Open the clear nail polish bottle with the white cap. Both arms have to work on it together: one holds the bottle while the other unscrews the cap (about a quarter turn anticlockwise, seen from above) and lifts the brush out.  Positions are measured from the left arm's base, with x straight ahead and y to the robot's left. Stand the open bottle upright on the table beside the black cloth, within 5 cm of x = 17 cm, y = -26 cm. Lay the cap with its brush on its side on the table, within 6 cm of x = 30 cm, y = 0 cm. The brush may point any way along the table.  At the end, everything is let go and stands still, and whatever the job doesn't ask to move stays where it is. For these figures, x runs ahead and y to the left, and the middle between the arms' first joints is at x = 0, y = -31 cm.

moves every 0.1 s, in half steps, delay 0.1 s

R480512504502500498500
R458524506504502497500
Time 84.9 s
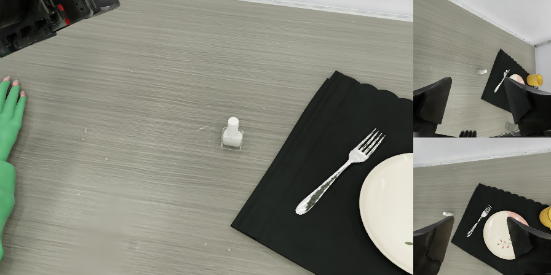C554 R573600360500542591597522490087 L466603373535544583586449491087

R437540510505504495500
R428540516511506494500
R436536525515512495500
R442534528517516495492
R443530530520518496492
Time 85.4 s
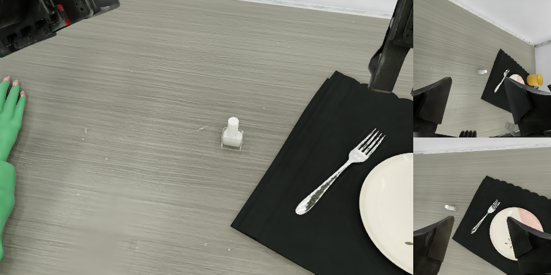C554 R558612360498543590599516494085 L466603373535544583586449491087

R442528528520518496494
R442530526520518498493
R441530524520518498494
R443532523520516498500
R443536521520516498494
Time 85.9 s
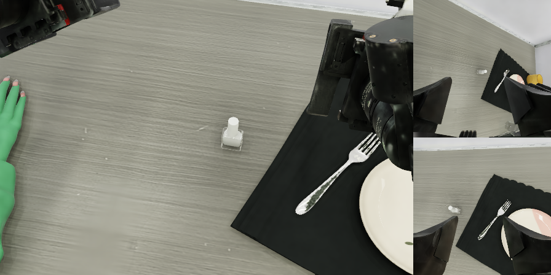C554 R543623362502539592599511493073 L466603373535544583586449491087

R443538521520516498494
R443538519518516498500
R443540519518516500495
R445542519518516500495
R446542517520516500500
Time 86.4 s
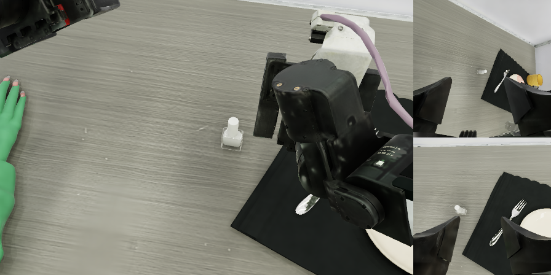C554 R530635365506534594599507491064 L466603373535544583586449491087

R448546516520514498500
R450548516520514498500
R452550516518514498500
R456552517520514496500
R460548516520514496500
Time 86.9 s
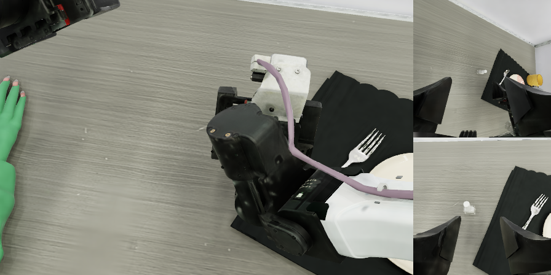C554 R520648366510529595599503489063 L466603373535544583586449491087

R463534520520512496500
R469514518520512498500
R476500521521512502500
R482492522519510504500
R485496519517510503500
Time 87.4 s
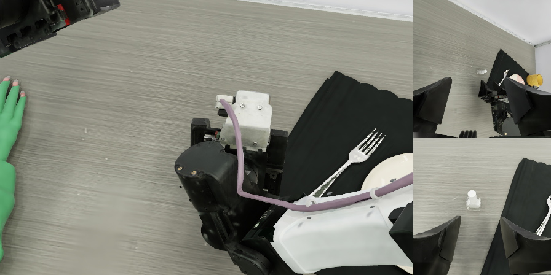C554 R514661368514524596599499486063 L466603373535544583586449491087

R489496516513508502500
R489494514513508502500
R488492513511506502500
R488492513511506502500
R490496510508506500500
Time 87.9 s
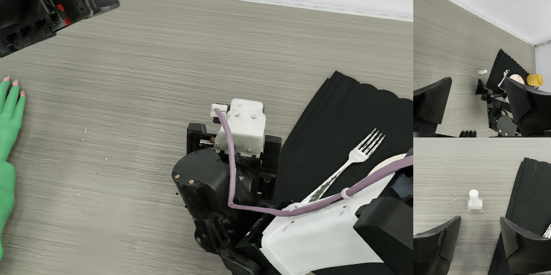C554 R514664370515520597599499485063 L466603373535544583586449491087

R490496510508506500500
R491492508508506500500
R491486508508506500500
R493482505508506500500
R493480505506506501500
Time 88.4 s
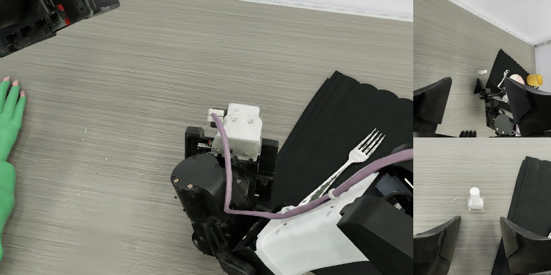C554 R513666370516519597599499484063 L466603373535544583586449491087

R493482505506504501500
R493484505506504501500
R493486504504504501500
R493486504504504501500
R495488503504504501500
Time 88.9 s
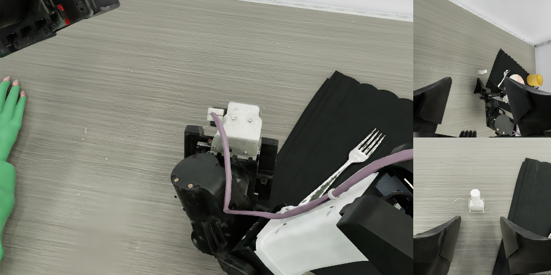C554 R513666371516518597599499484063 L466603373535544583586449491087

R495488503504504501500
R495488503504504501500
R495488503504504501500
R495488503504504501500
R495488503504504501500
R495490503
R498496500
hold
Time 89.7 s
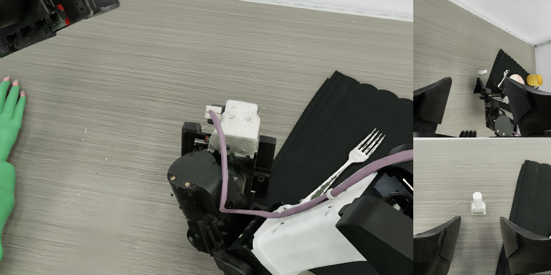C554 R512664371517517597599500483063 L466603373535544583586449491087

hold
hold
R499512506
R498522513
R498534523
R500538531500498500500
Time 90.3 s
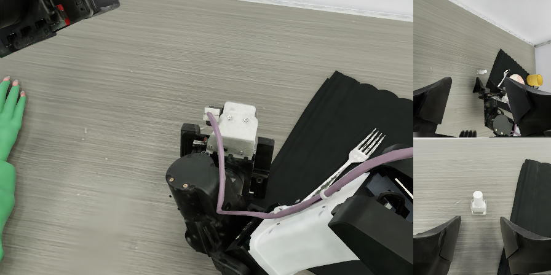C554 R512666371517516597598500483063 L466603373535544583586449491087

R501526528
R505516534500496502494
R505508536501496504494
R501504538
R503508534
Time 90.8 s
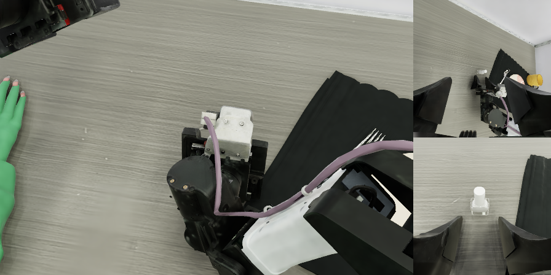C554 R512671375517516597598499482058 L466603373535544583586449491087

R501508524
R503506524
R503504524
R503504528
R505506527
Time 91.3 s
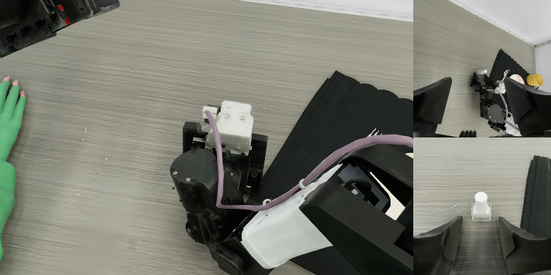C554 R512673378517516597599499483058 L466603373535544583586449491087

R504504522
R503504516
R502502512
R502500512
R502500512
R502500512
R502500512
R502500512
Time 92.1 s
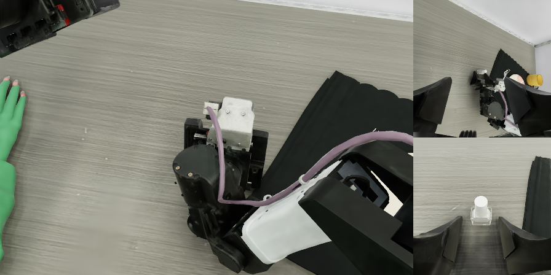C554 R512673380517516597599499483058 L466603373535544583586449491087

R502500510
R501502506
hold
hold
hold
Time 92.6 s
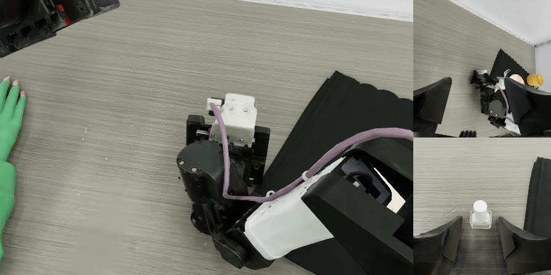C554 R512673382516517597599500484058 L466603373535544583586449491087

hold
hold
R500500500500500498460
R500500500500500498460
R500500500500500500460
R500500500500500500470
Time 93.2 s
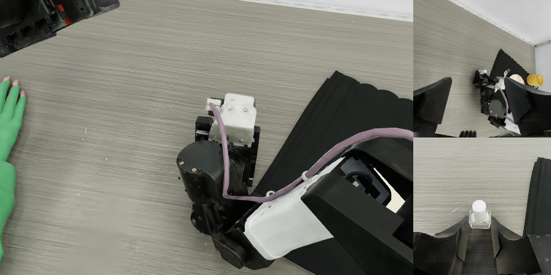C554 R512673382515517597599500485032 L466603373535544583586449491087

R500500500500500500470
R500500500500500500470
R499488496 L502506498498502502500
R499476494 L502514498495506505500
R497458474 L505526493490510512500
R495440456500498500490 L506540489485514517500
R494432430500492500490 L513548483483520520500
R490428408502488502490 L516546478484522522500
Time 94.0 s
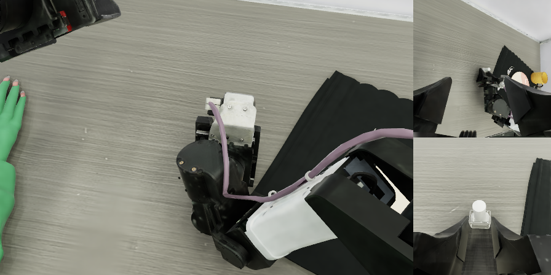C554 R512671380514517597599499486032 L466607373534550580588452492087

R489438404502488502490 L520540476485524519500
R491456404502488502490 L528544468483526520492
R495466403502488502490 L530548466482526522492
R500470406503488504490 L532548465482526522494
R498472405503488505490 L531552463482526524489
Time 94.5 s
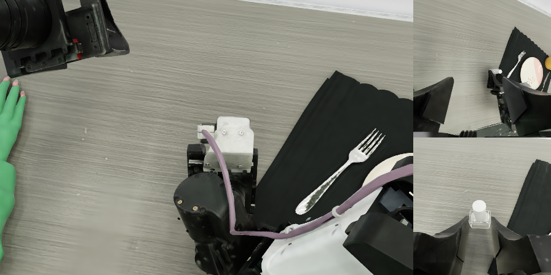C554 R509665363503518598600496498032 L469616369536562570591461487080

R496470405506488509490 L530554464480524524490
R496474409506488509490 L528552464482524524492
R498484407504490509490 L529556462481522526488
R498490409504492509490 L531556459481522526488
R499494413504494511490 L531556459481522526491
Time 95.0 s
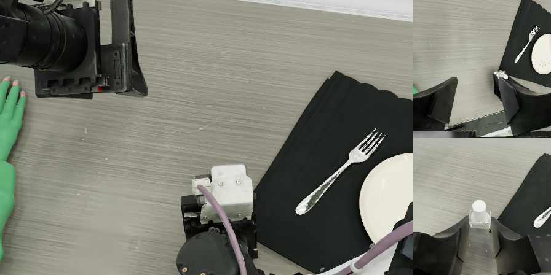C554 R506665345490519598599495511032 L475625363537574557593471477064

R503506420504496511490 L536560454479524527487
R506518427504502511490 L539562451479524529488
R510514447504506509490 L533550459482520524491
R513524463504508507490 L534550457481520526490
R519536474503508504490 L535548459481520526490
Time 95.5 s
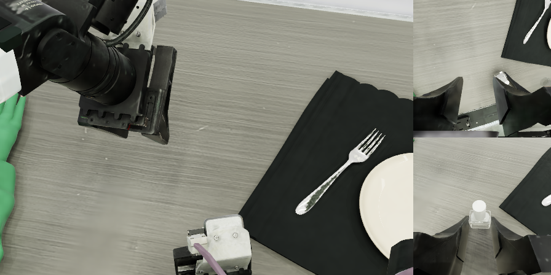C554 R502667332483517597598498517032 L484637355533585541592481467047

R525534481502508502490 L531538463484518523493
R523530483500508502490 L541534461482520524494
R518520486501506504490 L546526462482520524494
R516514489503506505490 L541516471487516519495
R516512489503506504490 L542524463482520522500
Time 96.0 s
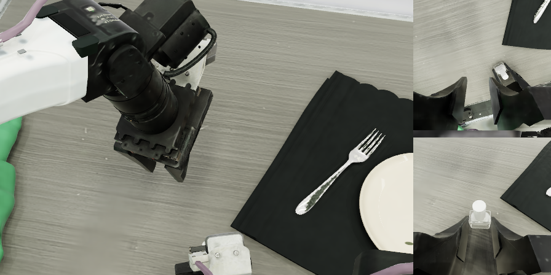C554 R503673330484517597599499516032 L491647348524593526589490456034

R518506488502506502490 L541528457480520524500
R518504488 L550528455477524529500
R518504488 L552528451475524529500
R518504490 L533518459478518525500
R518504490 L521508463480516522500
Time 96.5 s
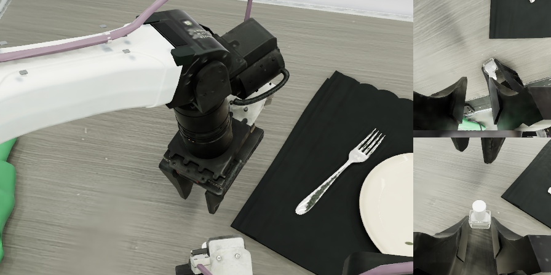C554 R503673330485516597599500515032 L502655342512599512583497444034

R518506490 L513502465482516520500
R518504490 L516500466483516520500
R518504490 L513502465485514517500
R518506490 L508498466488512513500
R518506488 L504496469489508508500
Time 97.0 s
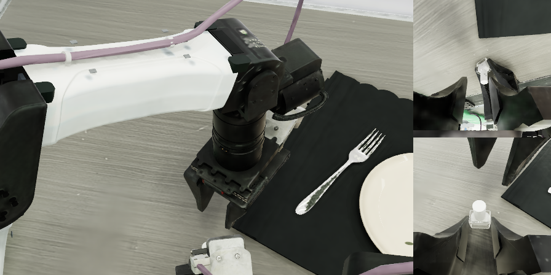C554 R503673330485516597599500515032 L506658339503600505579501439034

R518504490 L506494470491506506500
R518504490 L509494472491506506500
R518506490 L511496473491506506500
R518504490 L509494476491504506500
R518506490 L504492479493502505500
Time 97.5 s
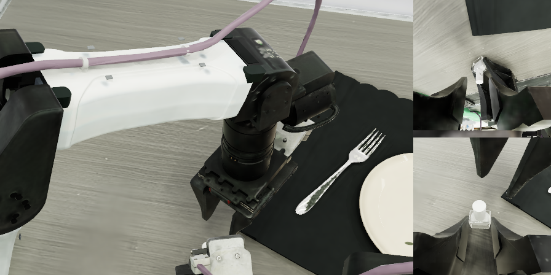C554 R503673330485516597599500515031 L508659336501600503577501436034

R518504490 L500490482493502504500
R518504490 L499488484495502503500
R518504490 L499488484495500503500
R518506490 L499488484495500503500
R518506490 L499488484495502503500
R516504491 L499488484495502503500
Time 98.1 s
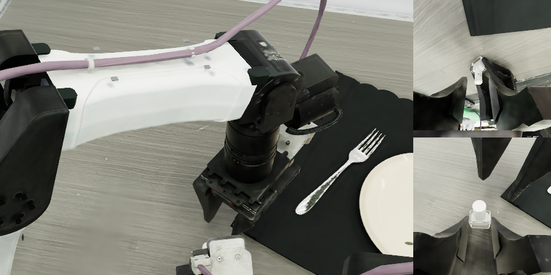C554 R503673330485516598599500515031 L508660336501600503577501436034

R516504491 L499488484495500503500
R515504491 L499488484495500503500
R515504491 L499488484495502503500
R515504491 L499488484495502503500
R515506491 L499488484495500503500
R515504491 L499488484495500503500
R513504493 L499488484495500503500
R511504494 L499488484495500503500
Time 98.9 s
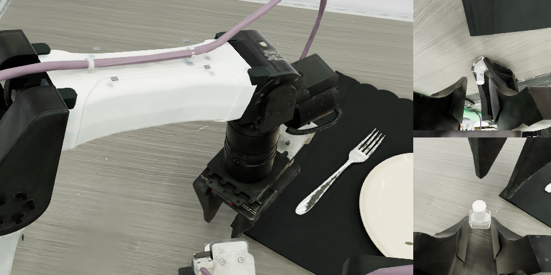C554 R504673330486515598599501514031 L508660336501600503577501436034

R511506494 L499488484495502503500
R511506496 L501490485495500503500
R511504494 L500492490
R511504494 L498496492
R511506494 L499498494
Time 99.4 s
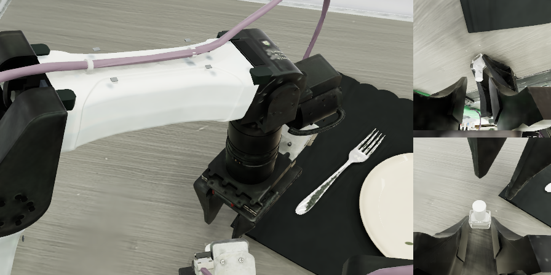C554 R504673329486515598599501514031 L508658334500600502576501435034

R511506496 L499498496
R509504496 L499498496
R509504496 L501498496
R509506494 L501498496
R509506494 L501498496
R509506496 L496510491
R509506496 L491522485
R509506496 L486532480
R509504496 L481538475
R509506496 L483530477
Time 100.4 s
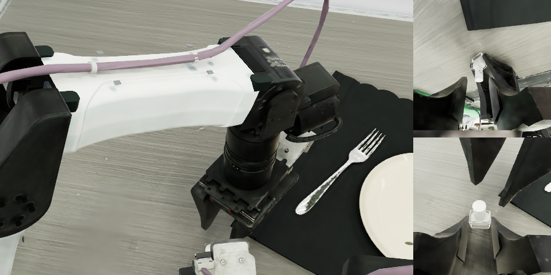C554 R504673329486515598599501514031 L507661333498600500576502435034

R509506496 L491520484
R509504496 L496508489503500493500
R509506494 L494502489503500493500
R509504494 L493498487503500493500
R509506496 L489500484503500493500
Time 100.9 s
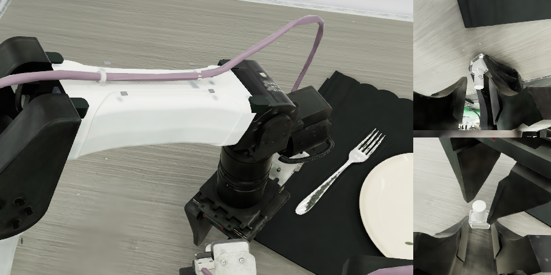C554 R504673329486515598599501514031 L505666330496600499576502435034

R509506496 L488500482
R509504496 L491498487
R509506496 L496496493
R509506496 L497494496
R507504496 L497494495
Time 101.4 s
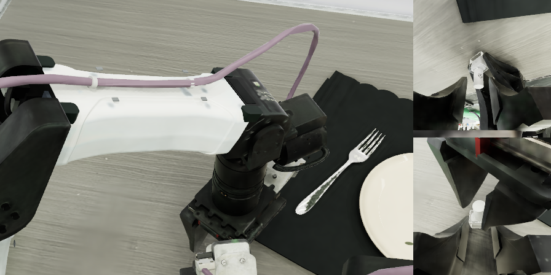C554 R504673329486515598599501514031 L504667329497600499576502435034

R507506496 L495494495
R507504496 L495494493
R507506496 L495494493
R507506496 L495494493
R507506496 L495494493
R507504496 L493494493
R507506496 L495494495
R507506496 L498496498
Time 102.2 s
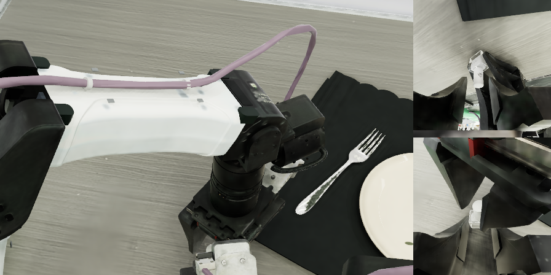C554 R504673329486515598599501514031 L503666328498600500576501435034

R507506496
R507504496
R507506496
R507504496
R507504496
R507504496
R505504497
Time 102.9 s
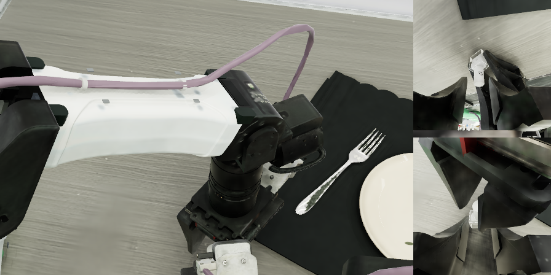C554 R504673329487515598599501513031 L503666328499600500576501435034

R505504497
R505504497
R505504497
R505506497
R505506497
R504504497
R504504497 L500500500500500502466
R504504497 L500500500500500502466
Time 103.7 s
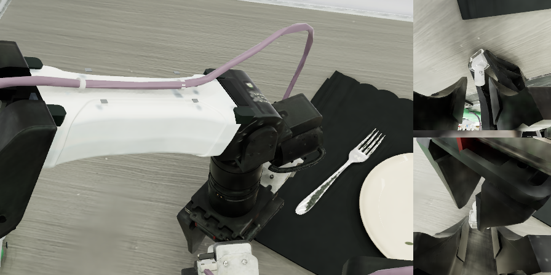C554 R504673329487515598599501513031 L503666328499600500576501435028

R504506497 L500500500500500502478
R504506497 L498500502500500502485
R504504497 L499500504500500502485
R504504497 L499500504500500502485
R504506497 L499500504502454502490
R504504497 L499500504502406502490
R504504497 L499500504500364502490
